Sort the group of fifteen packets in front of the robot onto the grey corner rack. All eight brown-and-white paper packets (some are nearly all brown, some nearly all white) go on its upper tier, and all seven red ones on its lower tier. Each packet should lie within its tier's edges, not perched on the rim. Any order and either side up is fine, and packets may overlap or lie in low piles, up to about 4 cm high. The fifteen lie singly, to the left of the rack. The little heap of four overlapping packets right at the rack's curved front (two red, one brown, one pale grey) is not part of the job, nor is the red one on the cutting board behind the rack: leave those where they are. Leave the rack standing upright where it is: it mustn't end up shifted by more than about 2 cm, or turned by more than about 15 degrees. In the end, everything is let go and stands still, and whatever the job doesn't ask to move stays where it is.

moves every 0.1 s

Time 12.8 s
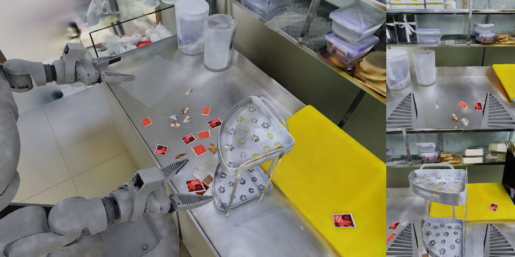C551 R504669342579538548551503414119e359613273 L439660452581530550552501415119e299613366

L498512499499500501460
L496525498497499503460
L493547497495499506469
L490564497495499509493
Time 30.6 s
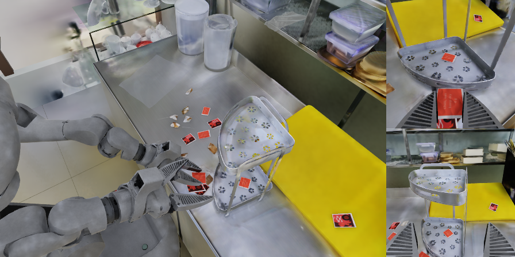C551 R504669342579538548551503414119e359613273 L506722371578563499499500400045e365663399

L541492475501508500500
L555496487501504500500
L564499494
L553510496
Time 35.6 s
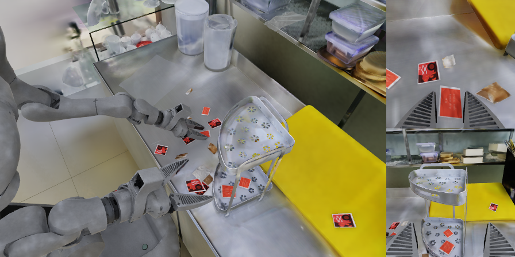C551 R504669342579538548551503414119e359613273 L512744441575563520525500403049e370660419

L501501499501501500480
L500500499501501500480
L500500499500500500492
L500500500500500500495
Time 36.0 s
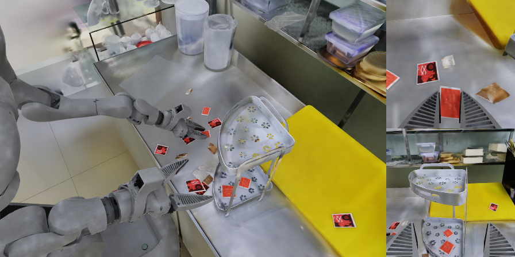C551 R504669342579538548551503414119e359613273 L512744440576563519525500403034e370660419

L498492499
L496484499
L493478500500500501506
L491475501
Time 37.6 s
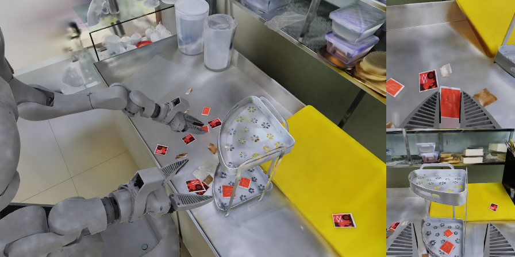C551 R504669342579538548551503414119e359613273 L510733437576563515519500402034e366659421

L504483460500525500500
L505477449501533500500
L511474445502535500500
L517474445502535499500
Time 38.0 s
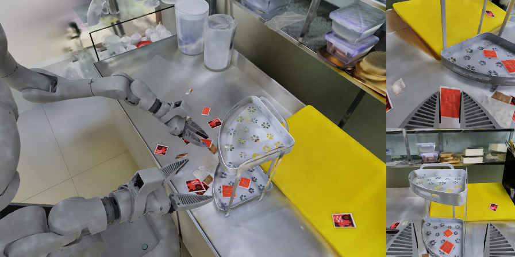C551 R504669342579538548551503414119e359613273 L513725413574563479473499404034e370653435

L535479453502526499500
L551485463502516498500
L561490465501508498500
L563494470501503498500
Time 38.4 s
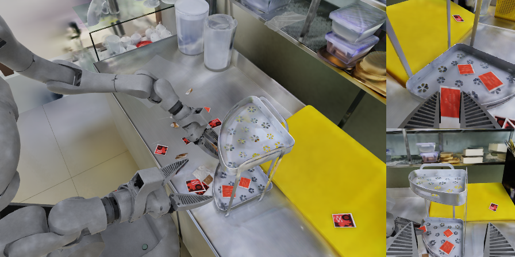C551 R504669342579538548551503414119e359613273 L531723397569564465454500411034e392647438

L549507477
L534519484
L518526491
L510524495
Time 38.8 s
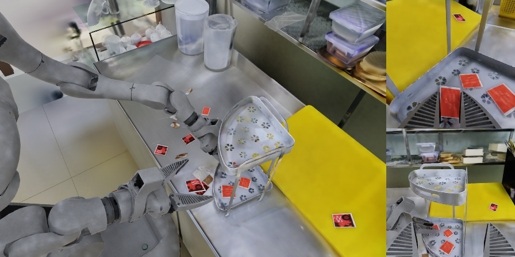C551 R504669342579538548551503414119e359613273 L542731392569563465454500411034e406645432

L505513498500500500514
L503503498500500500512
L502498499501501499507
hold
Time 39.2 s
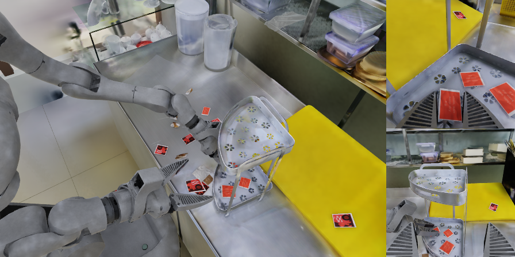C551 R504669342579538548551503414119e359613273 L543734391569563465454500411045e408645431

hold
hold
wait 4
L498488501
L496475502
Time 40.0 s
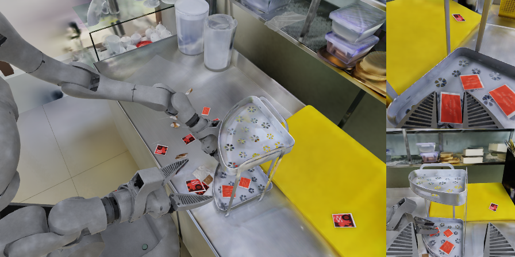C551 R504669342579538548551503414119e359613273 L543729391570562465453502412045e406645432

L486472507
L478474511
L461486520499499501515
L447496527499499501515
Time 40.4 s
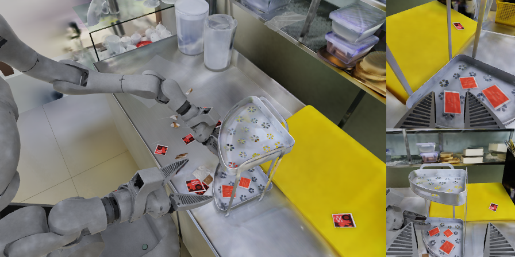C551 R504669342579538548551503414119e359613273 L534719397571561465454502411055e394647438

L447509538499493502508
L455515546499488502500
L469524556500480502500
L481529563500473502500
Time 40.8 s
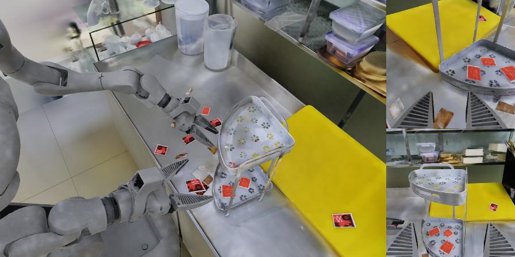C551 R504669342579538548551503414119e359613273 L521722416575562478470502405059e376650440

L489531562498470502500
L493531560497470501500
L496530556498472501500e504517464
L498526551498474500500e512513467
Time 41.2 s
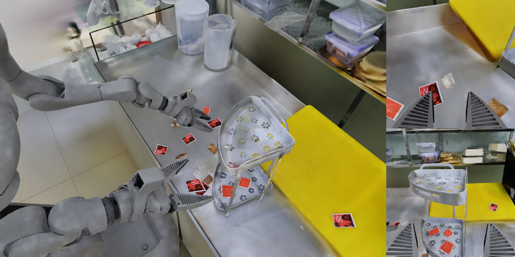C551 R504669342579538548551503414119e359613273 L518734447577562514516502401059e373657427

L499519533498481500500
L499513521498488500500
L500506511499494500500
L500502505
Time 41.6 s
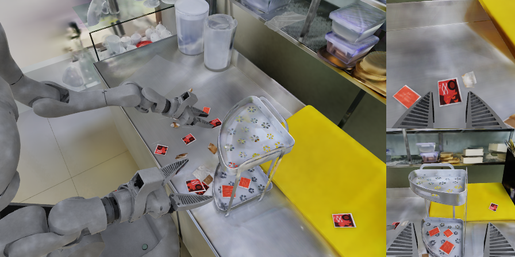C551 R504669342579538548551503414119e359613273 L518738454574563524531501405059e376659422

hold
L499501502
L499501502
L499501502
L500500502
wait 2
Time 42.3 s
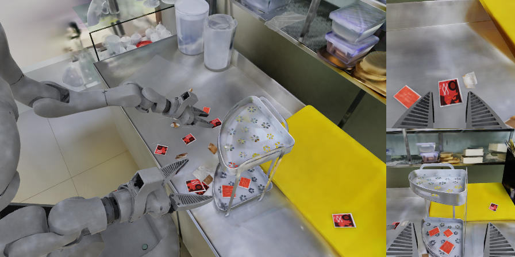C551 R504669342579538548551503414119e359613273 L518738454574563525531500405059e377659422

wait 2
L511507504
L522513508
L520509504
L513505500
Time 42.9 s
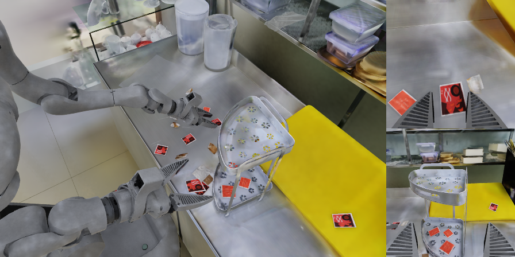C551 R504669342579538548551503414119e359613273 L523742458574563525532500405059e384657424

L506504498
L503503497
L502502496
L502502496
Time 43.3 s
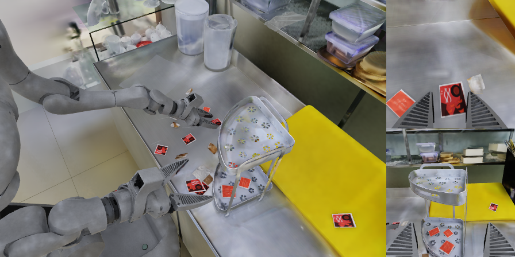C551 R504669342579538548551503414119e359613273 L524744458574563525532500405059e385657424

L502501496500501500477
L501500496500501500477
L501500496500501500490
L501500496500501500494
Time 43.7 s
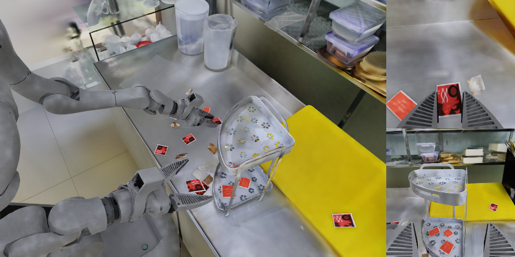C551 R504669342579538548551503414119e359613273 L524744458574563525532500405042e385657424

L499493495500501500494
L497484496500501500494
L494478498500500501504
L492475499
